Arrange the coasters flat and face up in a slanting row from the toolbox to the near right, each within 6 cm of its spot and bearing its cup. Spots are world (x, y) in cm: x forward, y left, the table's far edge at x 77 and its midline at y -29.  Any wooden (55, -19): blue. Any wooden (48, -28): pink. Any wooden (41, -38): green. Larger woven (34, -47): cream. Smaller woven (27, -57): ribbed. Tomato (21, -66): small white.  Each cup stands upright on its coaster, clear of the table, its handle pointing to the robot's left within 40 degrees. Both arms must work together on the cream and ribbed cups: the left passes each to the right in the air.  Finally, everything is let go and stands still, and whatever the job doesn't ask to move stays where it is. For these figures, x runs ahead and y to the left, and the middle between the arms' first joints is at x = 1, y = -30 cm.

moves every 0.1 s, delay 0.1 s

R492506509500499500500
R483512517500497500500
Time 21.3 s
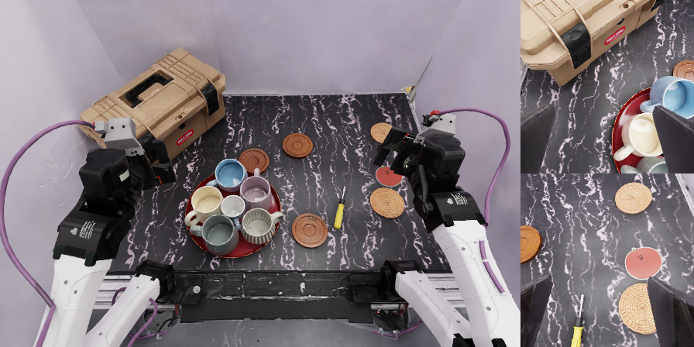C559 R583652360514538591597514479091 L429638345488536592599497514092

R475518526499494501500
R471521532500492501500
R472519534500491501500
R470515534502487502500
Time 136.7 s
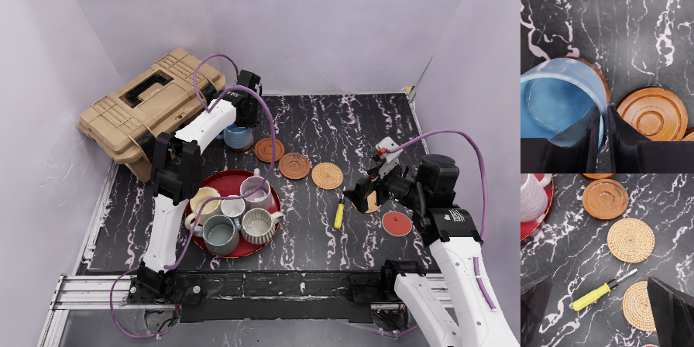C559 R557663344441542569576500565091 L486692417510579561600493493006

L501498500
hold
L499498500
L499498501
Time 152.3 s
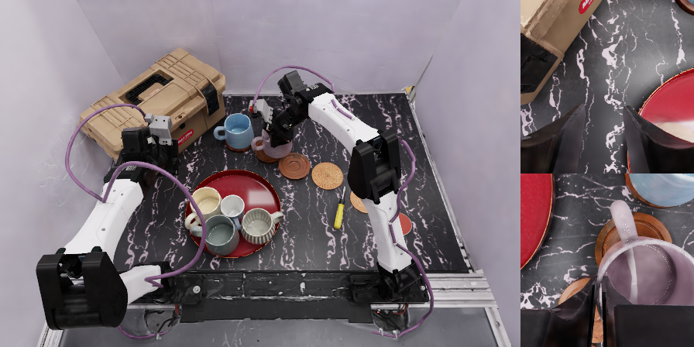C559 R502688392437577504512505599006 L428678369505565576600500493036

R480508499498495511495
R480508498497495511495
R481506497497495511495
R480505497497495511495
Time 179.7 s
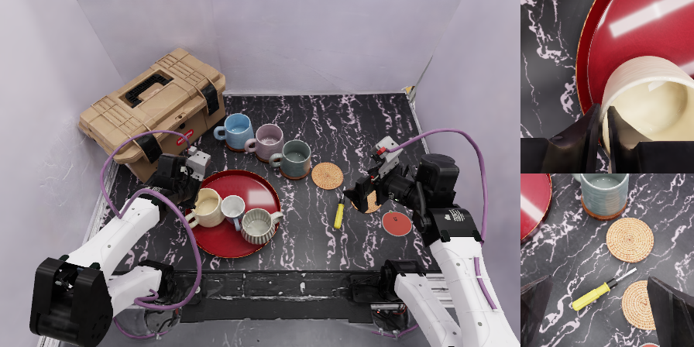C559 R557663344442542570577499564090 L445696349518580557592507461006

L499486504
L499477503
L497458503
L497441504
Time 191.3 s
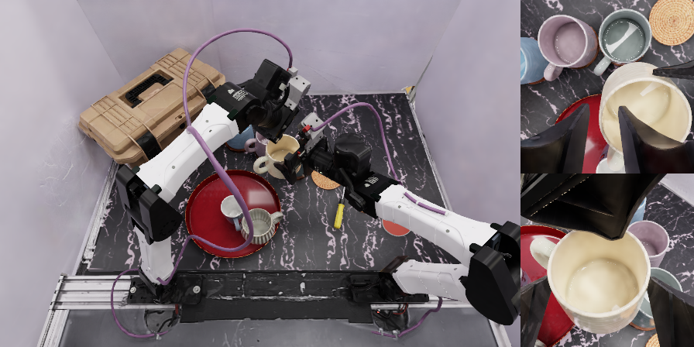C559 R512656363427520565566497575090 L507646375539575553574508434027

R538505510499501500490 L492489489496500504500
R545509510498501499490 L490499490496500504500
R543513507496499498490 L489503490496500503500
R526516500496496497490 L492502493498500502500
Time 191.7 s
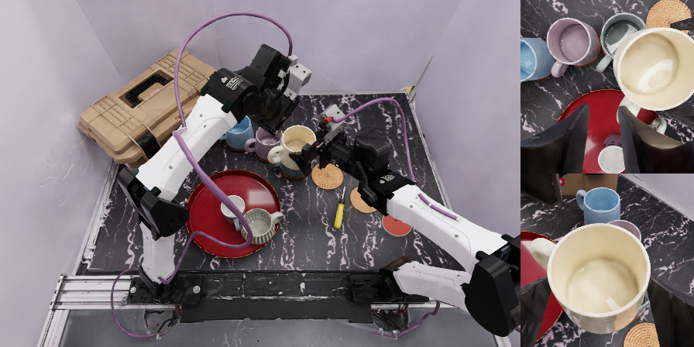C559 R527652369432515571572498570090 L506642373538577551574508433027

R525519498495495497490 L487499492499500500500
R528522498494495497490 L483497490500500499500
R535523499493495497490 L477494488501500497500
R532522500493497497490 L482486492504500495500
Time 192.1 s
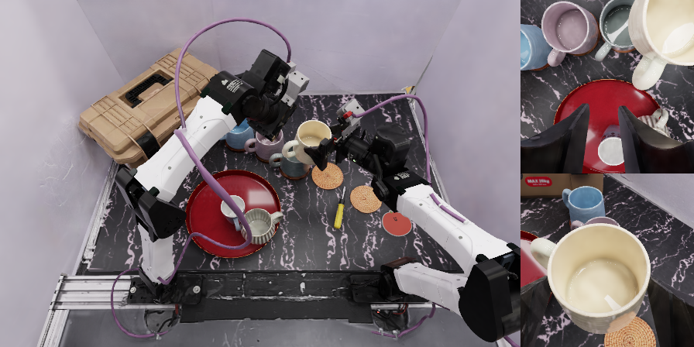C559 R539652373433515573574498568090 L501646369535581548575507434027

R529524499493496497490 L476484492506501493500
R527527497493495498490 L473487491507502492500
R527529497492495499490 L469494489506503492500
R522537498492496498490 L466493490507503492500
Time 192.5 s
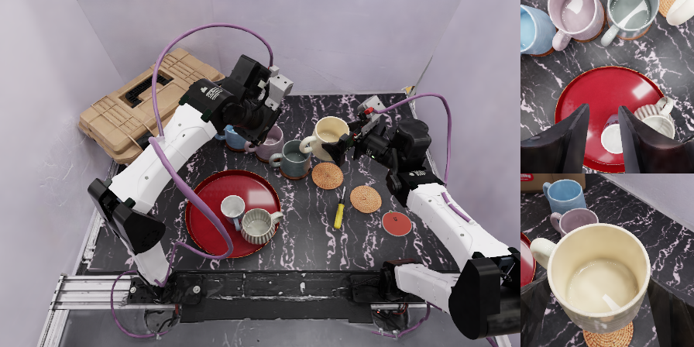C559 R549652375435514574575497566090 L492646365536579550576505436027

R510545496491495498490 L467492490509504491500
R501552495491494499490 L466496489509505491500
R496546493491493500490 L478496493507505493500
R496549494493494500490 L478496494507505493500
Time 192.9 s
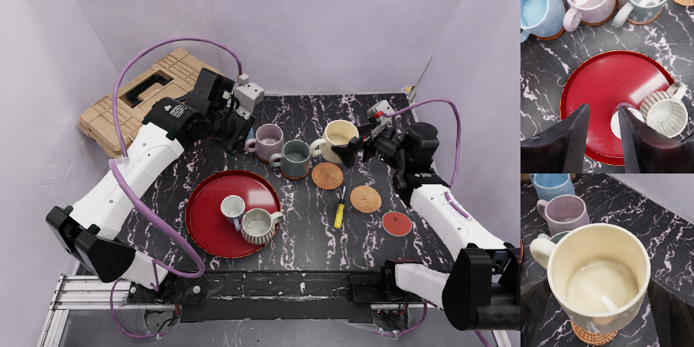C559 R553660375434517573574499567090 L479646361540575553578503437027

R497551496495495499490 L478498494507506493500
R497560496496496499490 L469507489506506494500
R497553496495496499490 L475502491506505495500
R497549495496497499490 L477498491507506495500
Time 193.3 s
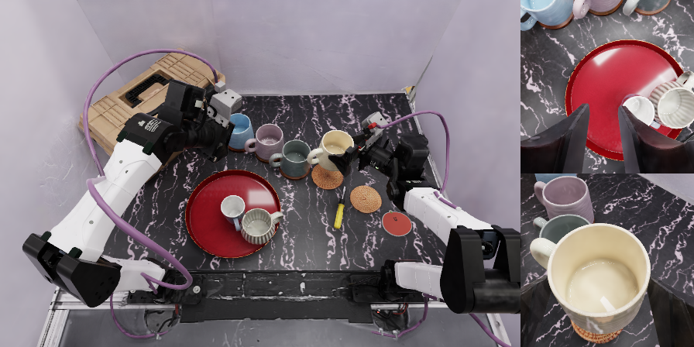C559 R552673375434519572574500567090 L468648358542572555579501439027

R497541496498497499490 L477499490507507495500
R497542496499497499490 L470506488505507495500
R498540495497497499490 L476505490504506497500
R498536494496497499490 L482502490505508497500
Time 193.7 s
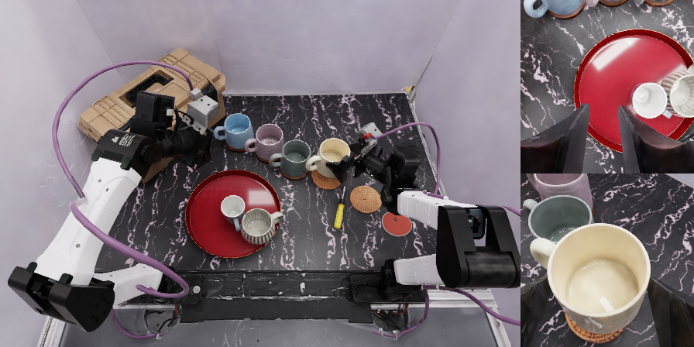C559 R552682375434519572574500568090 L457647355544568559579501439027

R498529494497497499490 L487503489504509498500
R497525494498497499490 L485507488502508498500
R497528492496497499490 L484506489501506498500
R497529490494497500490 L490506489501507498500
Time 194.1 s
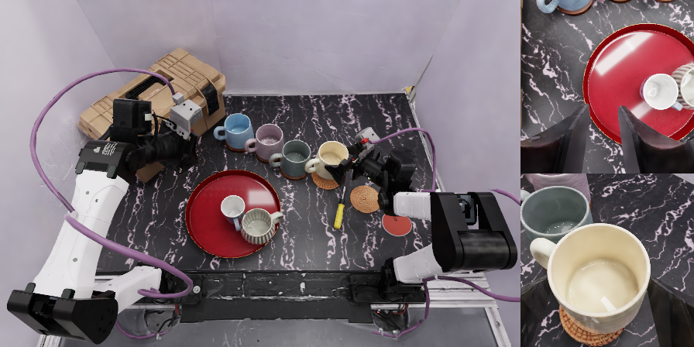C559 R552683376434516573574498568090 L452648354546566560579501438027

R498527490494497499490 L494507489500507499500
R498524490493497499490 L496507489500507499500
R497523489493497499490 L497506490500506499500
R497523489493497499490 L496506491500506499500
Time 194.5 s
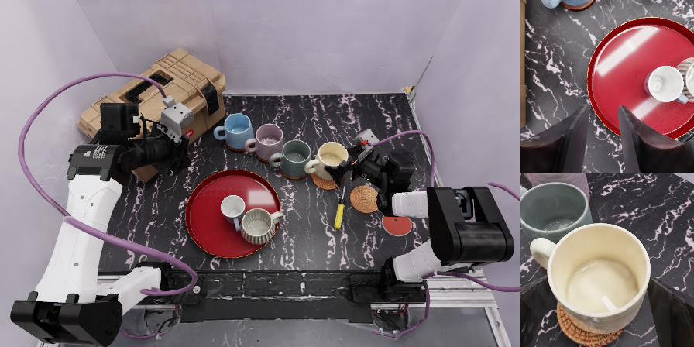C559 R552684377434516573574497567090 L449648352547565559578501437027

R497522489493497500490 L496506491500505499500
R497523489492497500490 L497506491500505499500
R497522489492497500490 L500506492500505498500
R498516491494497500490 L503505493499505498500
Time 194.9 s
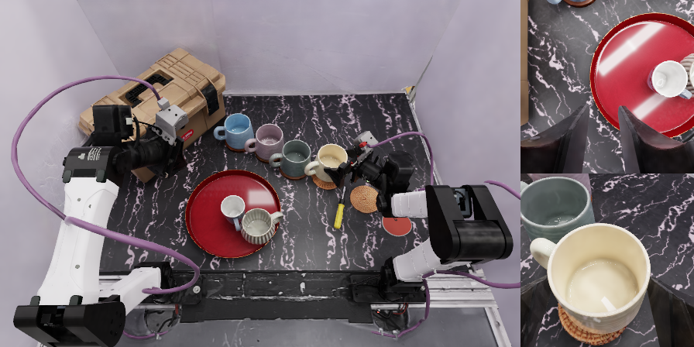C559 R552688375433518572573499568090 L446648351547565560578502437027

R498509494496498500490 L504505494499505498500
R499505497 L505505495499505499500
R500503499 L504505495500505499500
R500502499 L504505496500505499500
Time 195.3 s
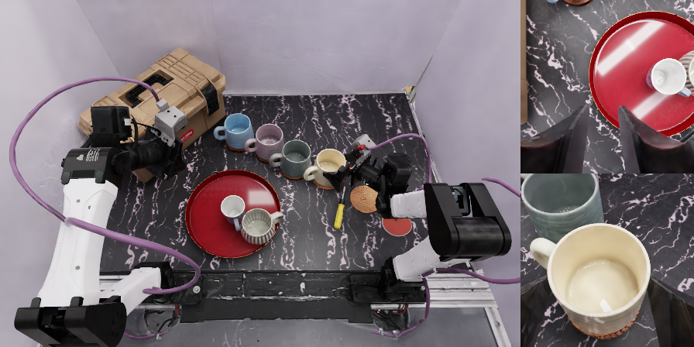C559 R552690374432520570572501570090 L446649351548565559577501436027

L504504496500504499500
L503502497
L501500498
hold
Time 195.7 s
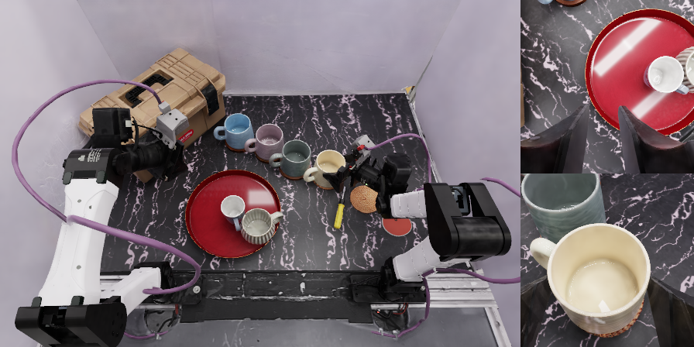C559 R552690373432521570572502570090 L447650350551565557574501433027

hold
hold
hold
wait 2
R501500501501500500514
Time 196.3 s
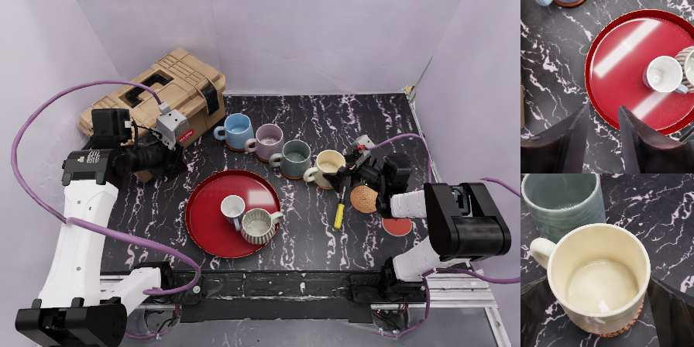C559 R552690374432521570572502570090 L447649349551564557574501433027

R501501501
hold
R500503500
R510508489497501499500
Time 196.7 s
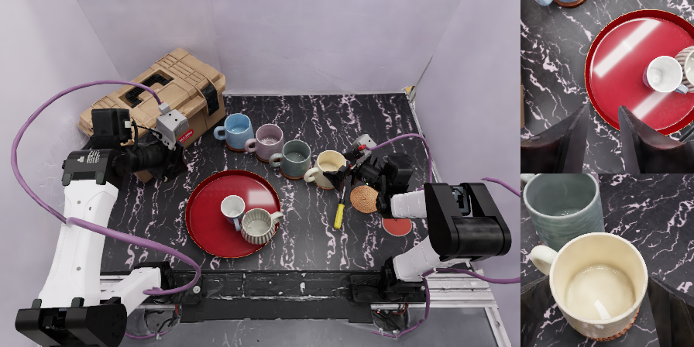C559 R551688374431517570571498571091 L447649349551564557574501433027

R520510479495501499500
R526510470494502499500
R527509465494501499500
R509508462493499498500
